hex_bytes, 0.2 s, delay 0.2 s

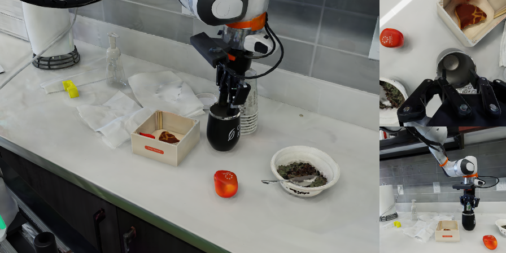R 97 565 941, -13 99 -4, -34 -1 94, 44. Camera 687, 0 55 83, 100 -1 0

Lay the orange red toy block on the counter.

A3889F8498107966D3785
